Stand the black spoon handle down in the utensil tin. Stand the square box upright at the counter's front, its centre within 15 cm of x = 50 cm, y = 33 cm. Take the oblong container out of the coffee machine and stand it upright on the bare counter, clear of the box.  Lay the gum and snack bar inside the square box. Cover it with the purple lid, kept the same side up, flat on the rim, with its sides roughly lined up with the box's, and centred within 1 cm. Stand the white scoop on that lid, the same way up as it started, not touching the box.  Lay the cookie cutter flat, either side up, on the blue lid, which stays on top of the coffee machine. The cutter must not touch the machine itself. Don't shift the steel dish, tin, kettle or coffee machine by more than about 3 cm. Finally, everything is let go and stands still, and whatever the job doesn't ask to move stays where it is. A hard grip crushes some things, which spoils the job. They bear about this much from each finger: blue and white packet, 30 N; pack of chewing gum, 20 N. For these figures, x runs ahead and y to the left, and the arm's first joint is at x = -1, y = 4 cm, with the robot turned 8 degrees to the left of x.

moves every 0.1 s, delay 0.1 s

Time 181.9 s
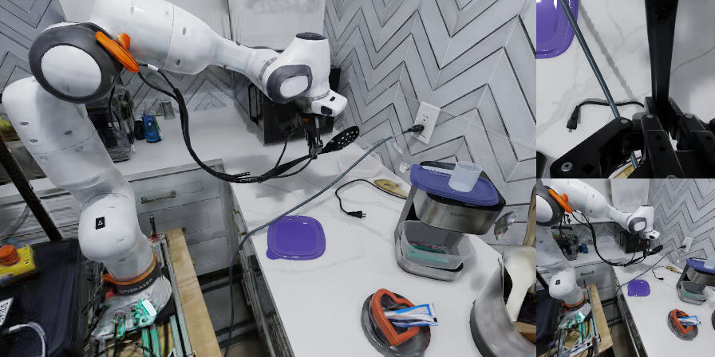C535 R534606428512598514487487598014e419521367

R512484450499501489490
R512484451499501489490
R512484452499501489490
R513484452499501488490
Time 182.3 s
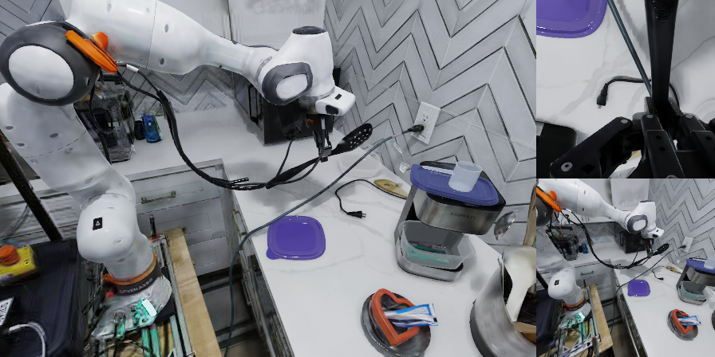C535 R540601415522597514490488599014e414520364

R510487457499501489490
R508489462498500491490
R504492470498499492490
R503494476498499493490
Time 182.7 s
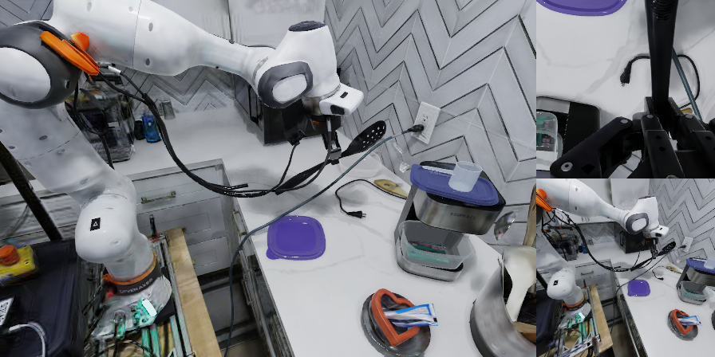C535 R544596404530594514494488599014e410519361

R505493472498499492490
R509490465498500491490
R512487458498501490490
R514485454498501489490
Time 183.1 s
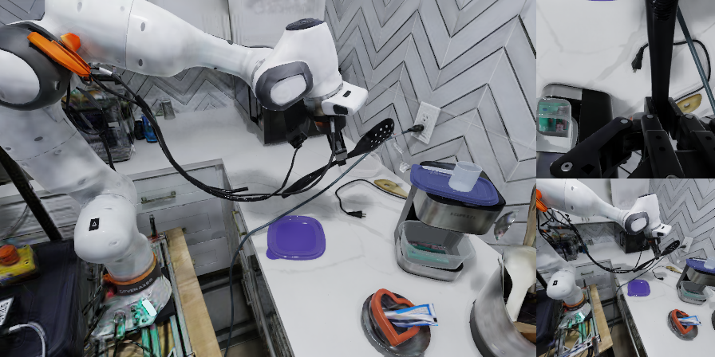C535 R548593398536592513496488599014e409519360

R514484453498501489490
R514484454497501489490
R515484455497501489490
R515485456497501490490
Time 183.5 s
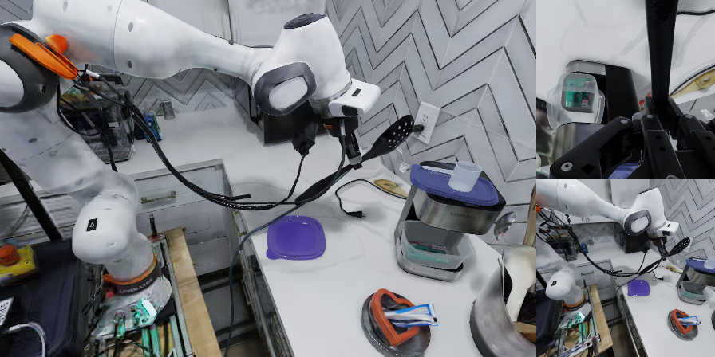C535 R554587385545589511500488599014e407519358

R516485456497501490490
R517485456497501490490
R519484457496501490490
R520483458496501490490
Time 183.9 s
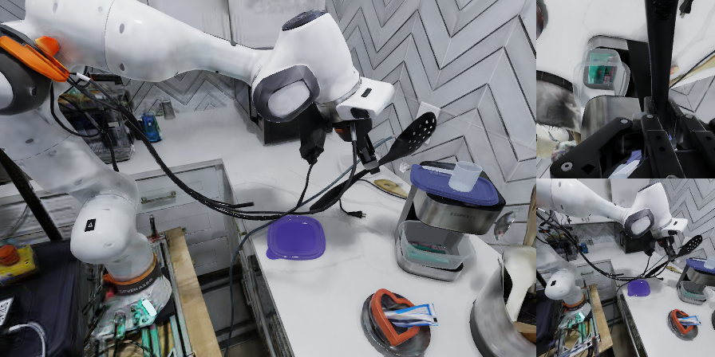C535 R560583373553585509503488599014e407519357

R522482458496502490490
R525482458496502490490
R528483458496502490490
R529484458496501490490
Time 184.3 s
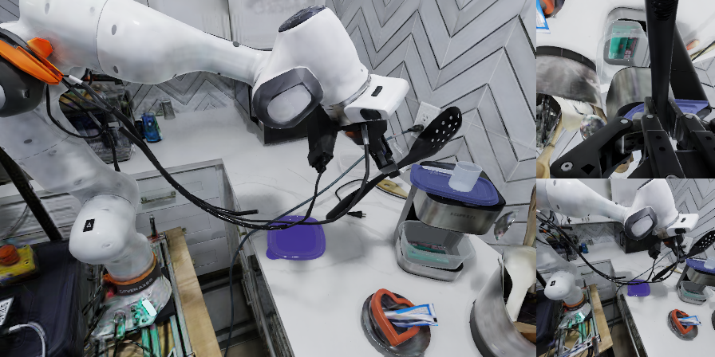C535 R565577361560580505507488599014e408519357

R531485459496501490490
R531485460497502491490
R532484460496502491490
R532483460496502491490
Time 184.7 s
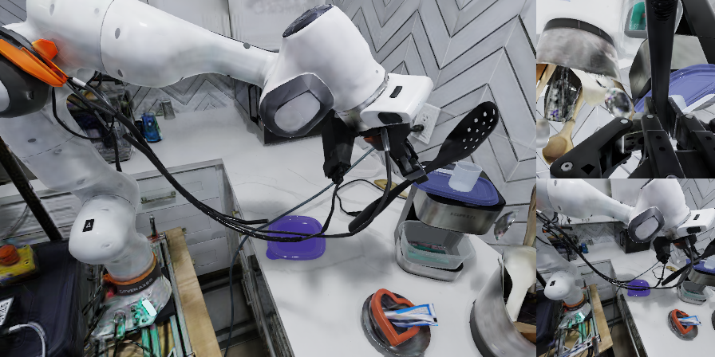C535 R572572349567574502510489599014e412520356

R533483460496502491490
R533483459496502491490
R533483458496502491490
R533483458495502491490
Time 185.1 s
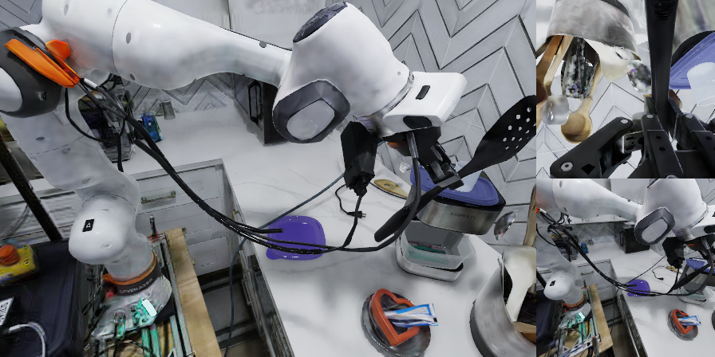C535 R580567339573568498513488598014e418520357

R533483458495503491490
R533483459495503491490
R533483459495503491490
R531483461494502491490
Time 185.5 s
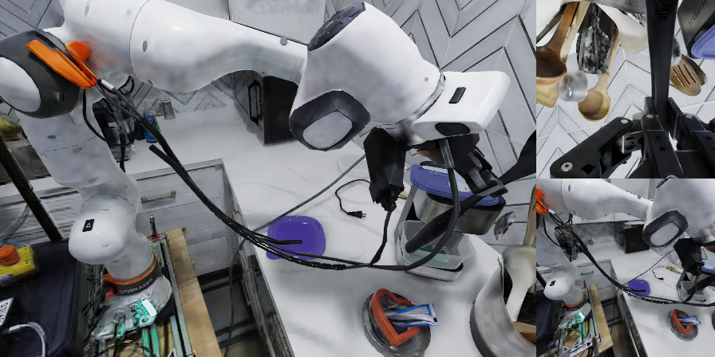C535 R588562328578562495516488598014e425521357

R526486467494502493490
R522488471494502494490
R519489475495502495490
R517490477495501495490
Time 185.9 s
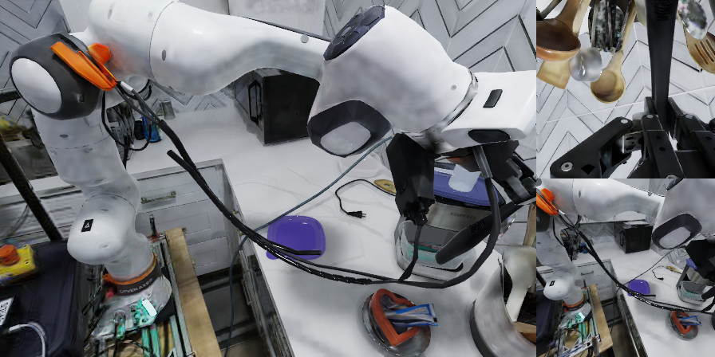C535 R595559320581558492519488598014e431523358

R514491478495501495490
R512492480495501496490
R510494483495501497490
R509494485495500497490
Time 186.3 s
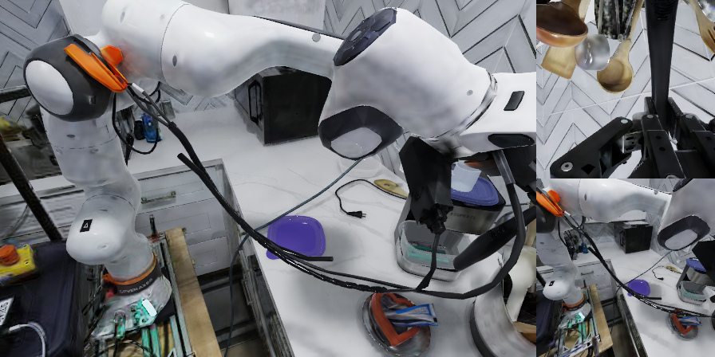C535 R598557316583555490520488597014e435525358

R508494485495500497490
R508494485495500497490
R508494485496501497490
R506495488496500497490
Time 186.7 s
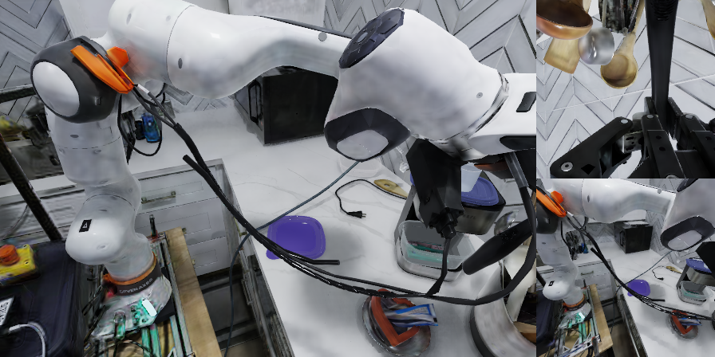C535 R600556313584554489520488597014e437525358

R505496490496500498490
R503496492495500498490
R502497493495500499490
R502497493496500499490
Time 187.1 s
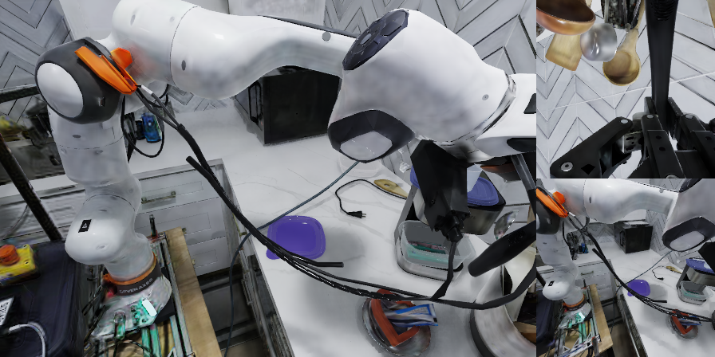C535 R601556312584553489521488597014e438526358

R502497494496500499490
R501498494496500499490
R501499495497500499490
R500500497
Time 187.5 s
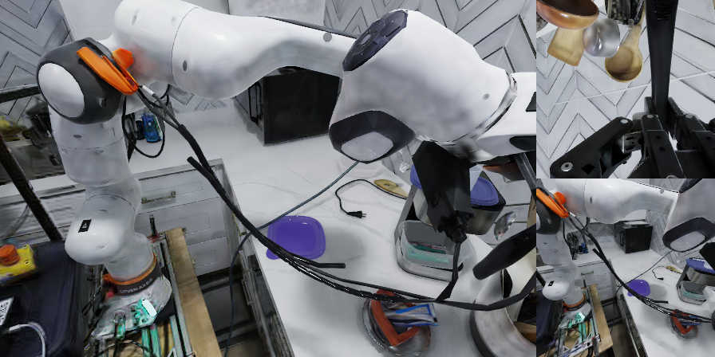C535 R601555311585552488520490597014e439526358

hold
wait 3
R504500500
R508500500
R520500498
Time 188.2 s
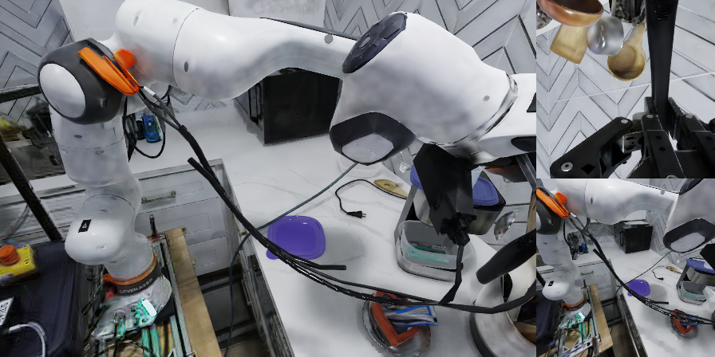C535 R601555310585551487520492598014e439526358

R530502497
R539503496
R545504496
R548503496
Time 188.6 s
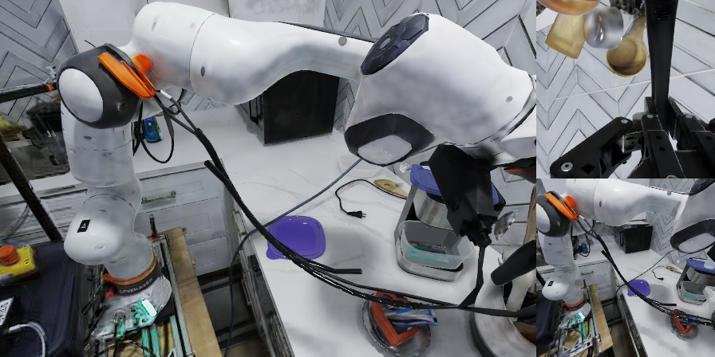C535 R608555309585551486521492597014e445529359

R550502496
R550501496
R549501496
R541500497
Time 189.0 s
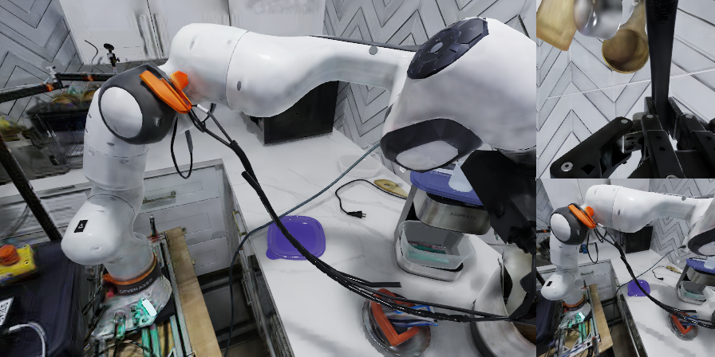C535 R620556308585551486520494598014e457537358

R533499499
R522498500503500500490
R514496502503500500490
R507501503503500500490
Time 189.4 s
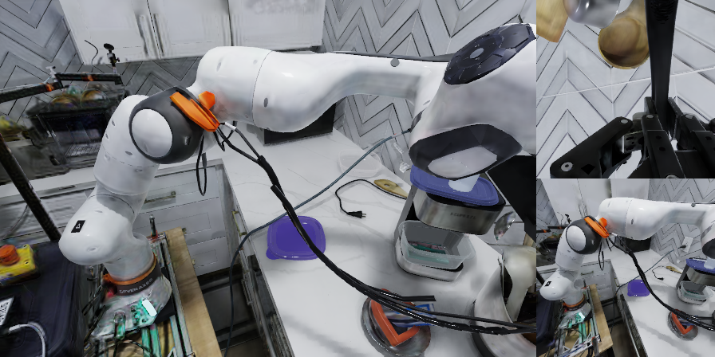C535 R628557306585551486520494598014e466545356

R503506505504500501490
R501517507504500501490
R499526508504500501490
R497534508503500500490
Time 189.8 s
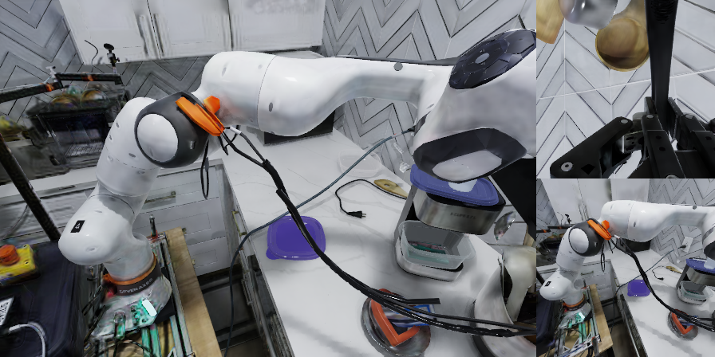C535 R630559307585551486520494598014e467547356

R495537508
R493537508
R491535508
R489531507
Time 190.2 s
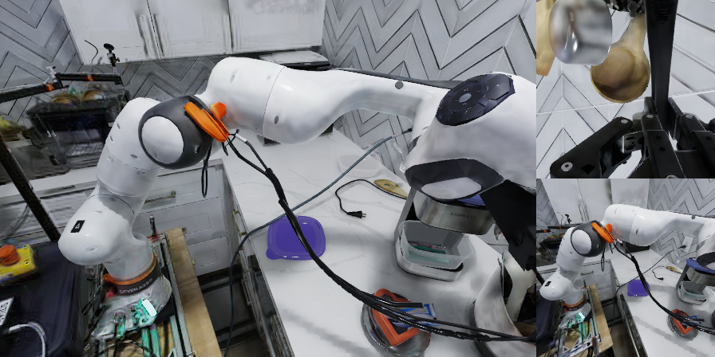C535 R630570308585551486520492598014e467547357

R488528507
R488524507
R489521508
R489513508
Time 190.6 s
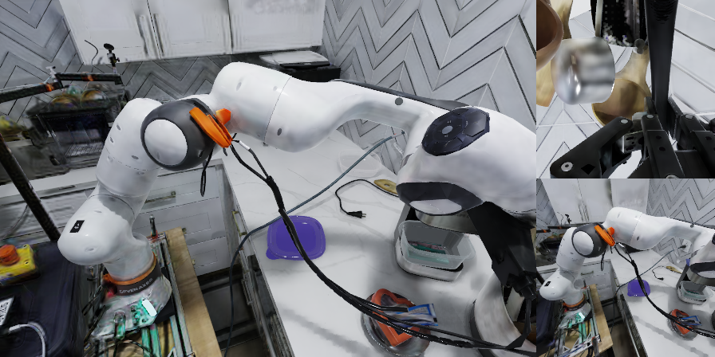C535 R630579309585551486521493598014e468547357

R490511508
R490513509
R489516509502499502490
R489517510502499503490
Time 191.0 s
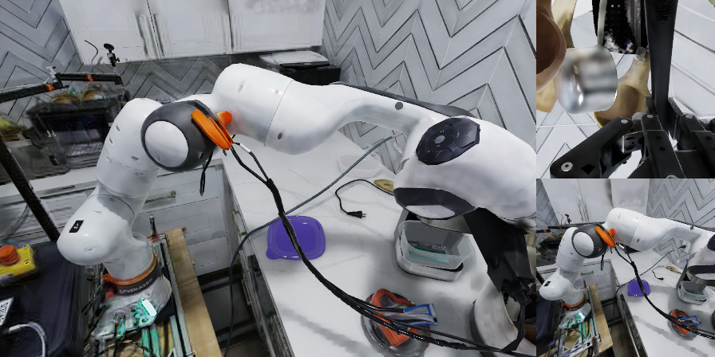C535 R629580308586549485521493598014e468547357

R489520511503499503490
R490523512503498503490
R490525512503498504490
R490525512503498504490
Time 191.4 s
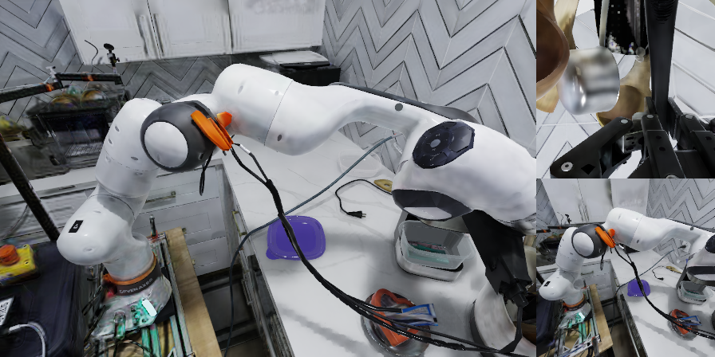C535 R629580308586548485521493597014e467547356

R490524513502498505490
R490524513502498505490
R490524513502498505490
R490524513502498505490
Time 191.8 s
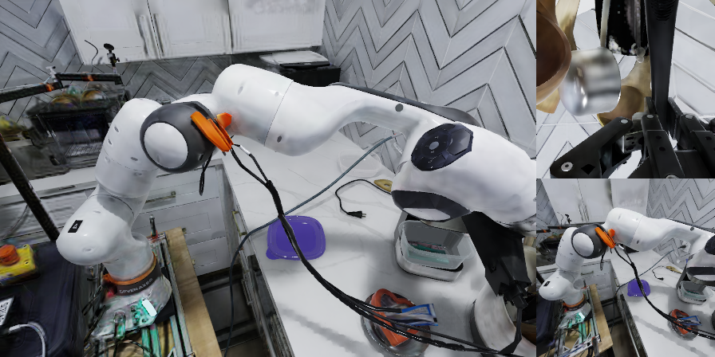C535 R629580308587548485521493597014e467547356

R490524513503498505490
R490524513503498505490
R491523513503498505490
R491523514503498505490
R491523514503498505490
R491523514503498505490
R491523514503498505490
R491523513503498505490
R500500500500500500490
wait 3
R500497501
R500493501
R497491506501499502490
R494489510502499503490
R492490513502499504490
R489491515503499505490
R490494513504499504490
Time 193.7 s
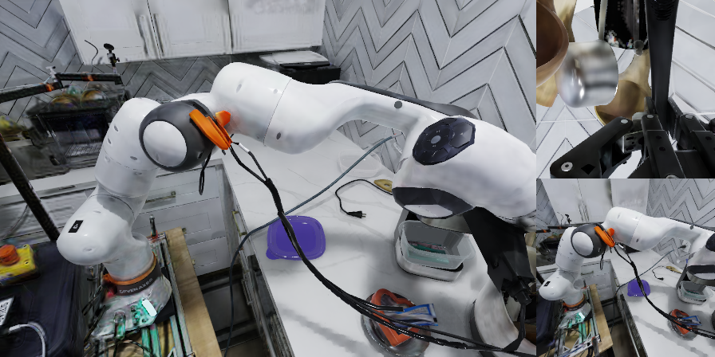C535 R629578308586548485521494598014e467546356

R490497510504499504490
R490500507503500504490
R490501507503500504490
R490505507503500503490
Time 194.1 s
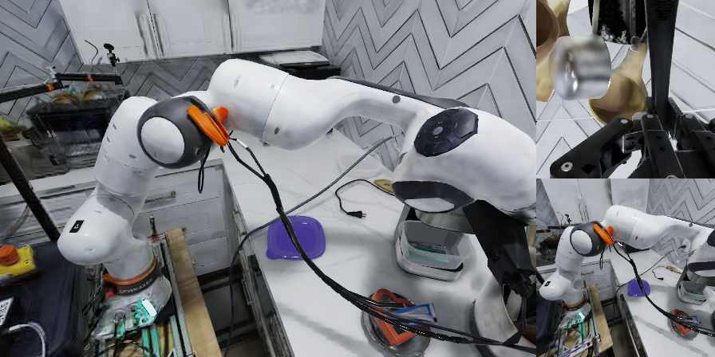C535 R629577310586549486520493598014e466546357

R490509508503500503490
R490514508503500503490
R490517508503500503490
R491514509503500502490
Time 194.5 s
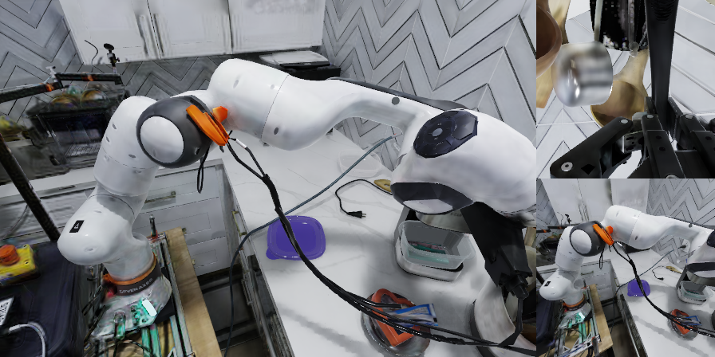C535 R628579310585550486520493598014e466546357

R492513509
R493511509
R493511510
R493509509
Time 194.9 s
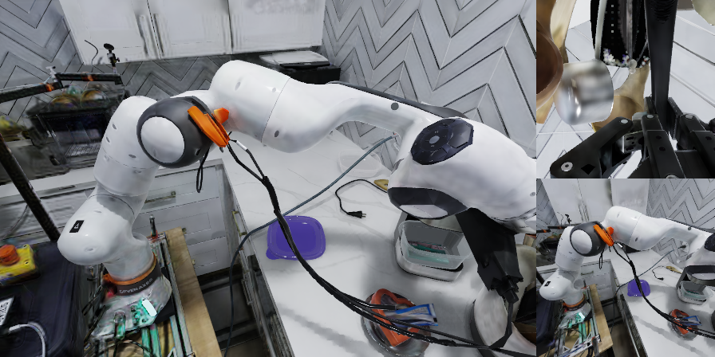C535 R627583310585552486521493598014e466546357

R493509508
R493509507
R494507506
R494504505
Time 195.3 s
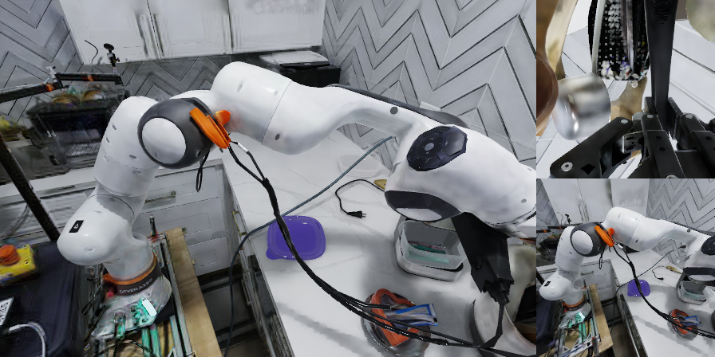C535 R627586311584552486521492597014e466546357

R494501504
R495499504
R495499503
R495499503
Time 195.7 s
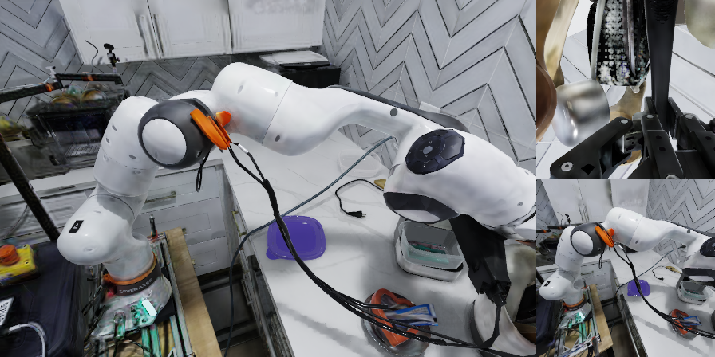C535 R627587311584552487521491597014e466546357

R495499503
R495499503
R496499503
R497499502
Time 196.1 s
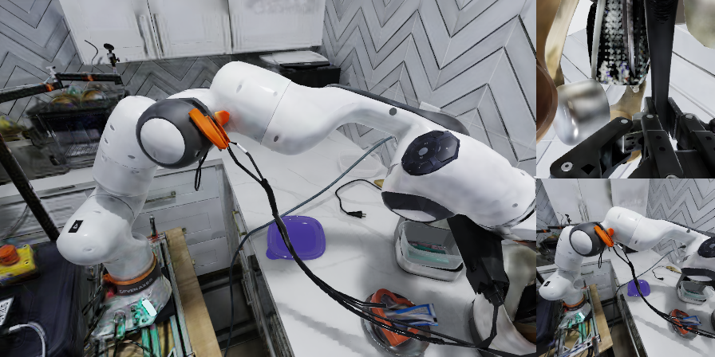C535 R626587312585551487520491597014e466545357

R498499501
R500500501
hold
hold
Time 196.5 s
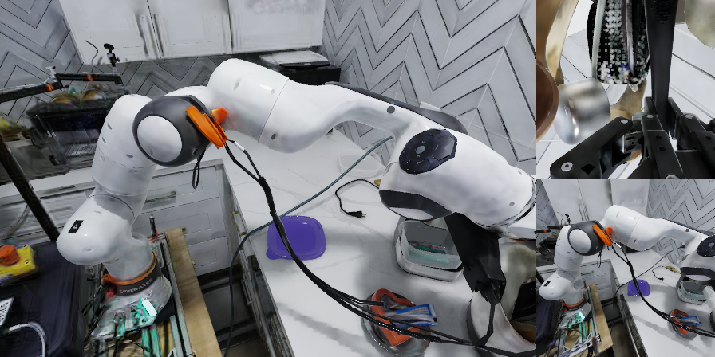C535 R625587312585552487520491598014e465544357

hold
R501500500500500500528
R501500500500500500528
R501500500500500500527
R501501499500500500518
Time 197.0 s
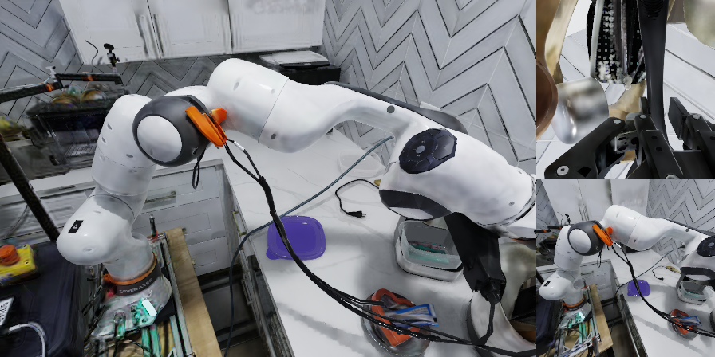C535 R625586312585551487520491598028e465544357

R501501499500500500509
R501501499
R501501499
R501501499
R501501499
R501501499
R501501499
R501501499
R497498499
R492494500
R481486502
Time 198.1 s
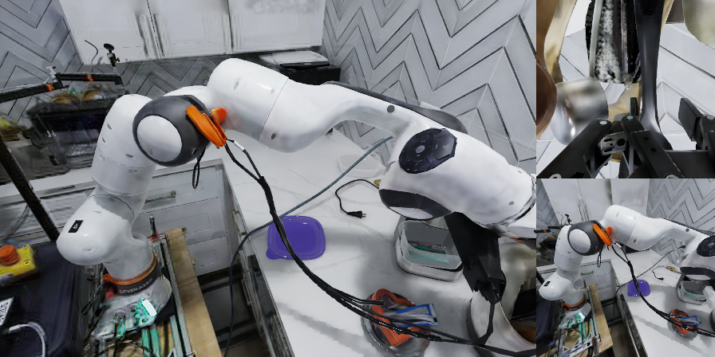C535 R625586312585551487520491598042e464543357

R470478504
R460473510499499501500
R453471515499498502500
R449476522499496503500
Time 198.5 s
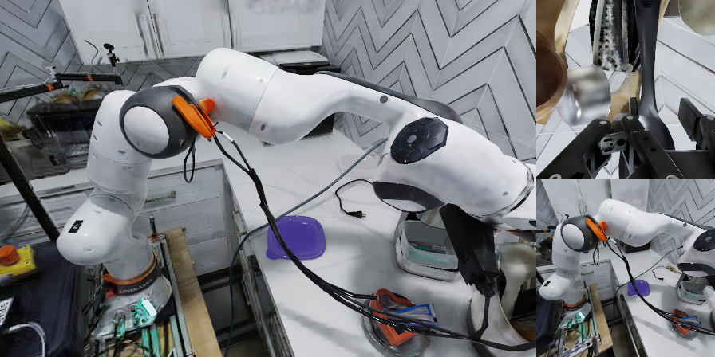C535 R620581313585551488520491598042e460539358

R448482526498495504500
R449490531498493505500
R450495534497491506500
R452498536497490507500
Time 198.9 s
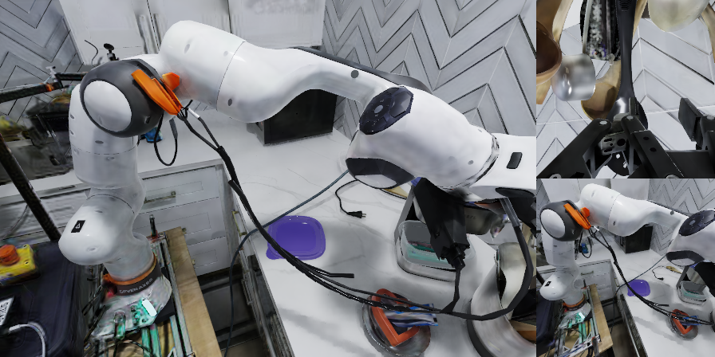C535 R609574321585552492515492599042e448531359

R454499537497490507500
R455499537497490507500
R456499537497490507500
R456499537497490507500
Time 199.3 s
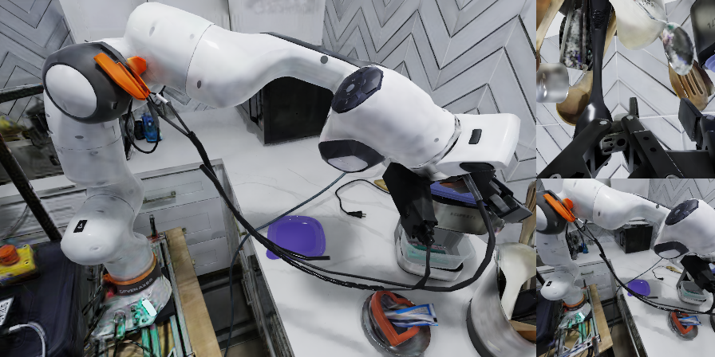C535 R599573332583556499504496600042e437525360

R457499537498491506500
R457499537499491506500
R458499537499492506500
R459498538499492506500
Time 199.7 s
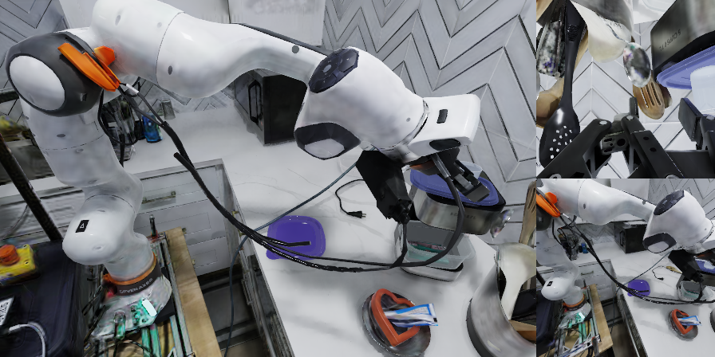C535 R589572343579561506493499600042e426522360

R459498537499492506500
R460499538498491506500
R461500537498491506500
R463502538497491506500
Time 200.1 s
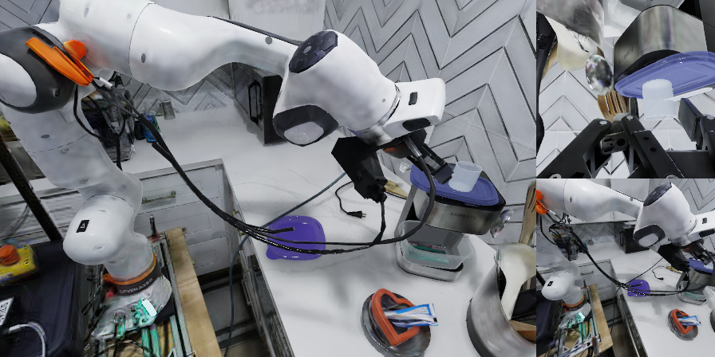C535 R579572355575565513482501598042e417520359

R465504538497491506500
R467507539496490506500
R470509539496489506500
R472511538495488506500
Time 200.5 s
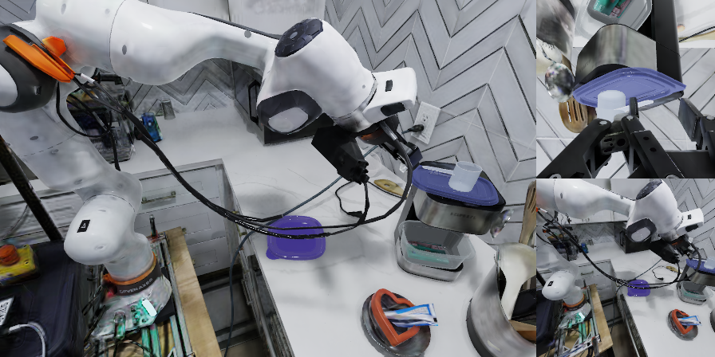C535 R570573367569570520470503595042e409519359

R475513538494487506500
R477515537493486506500
R480516537493486506500
R483517534493486505500
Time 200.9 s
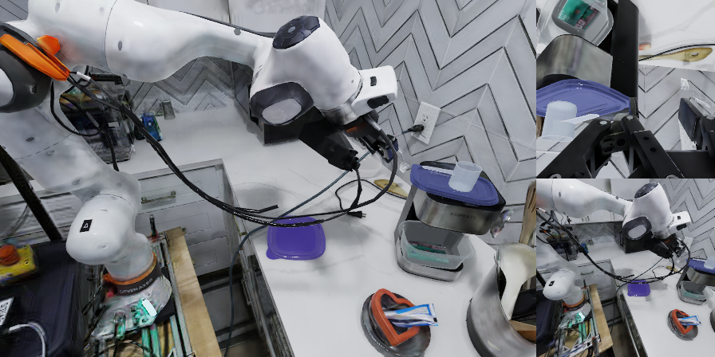C535 R563577380561575526456505590042e406519359

R486517531493487504500
R491513521493490503500
R495511514494493502500
R496512516494493502500
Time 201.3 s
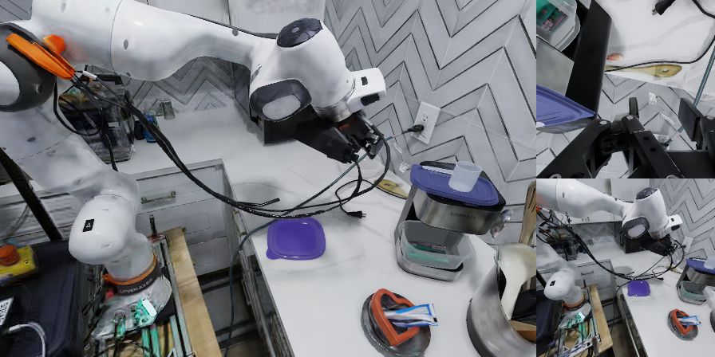C535 R559581391554579530444507583042e406519359

R497516521494491503500
R497521529493488504500
R498523534492487504500
R501524537491487504500
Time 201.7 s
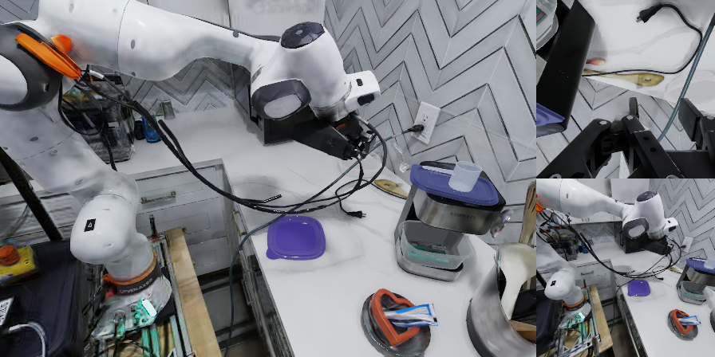C535 R555586398548582532435509576042e408519360

R504522539491487504500
R507521539491487503500
R510521539492488503500
R512521539492489502500
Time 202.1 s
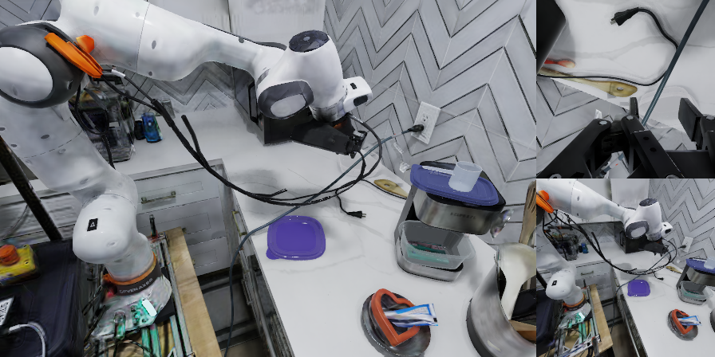C535 R553593411540586532425511565042e413520362

R513521539492490502500
R515520539492490501500
R517520540492491501500
R519520540492491501500
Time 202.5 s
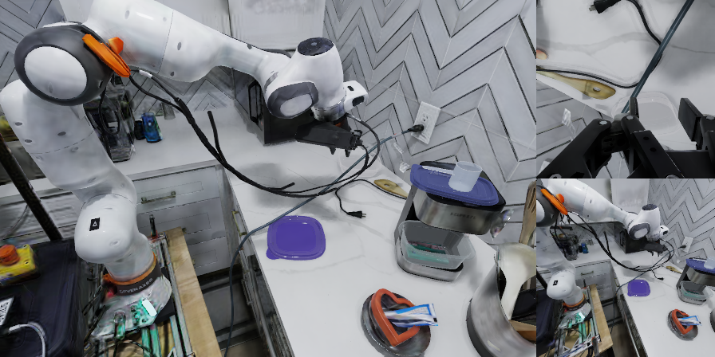C535 R553600423534589531417513555042e420521366

R520520540493492501500
R522520541493493500500
R522520541493494500500
R523520542493494500500
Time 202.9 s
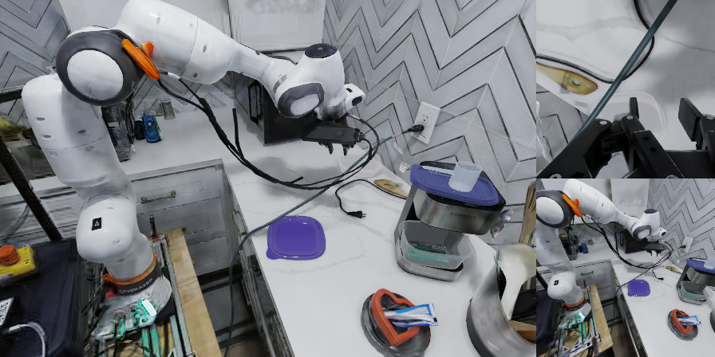C535 R555607435530591529412515545042e428523371

R523520542494495500500
R523520543494496500500
R523520543494496500500
R522521543494496500500
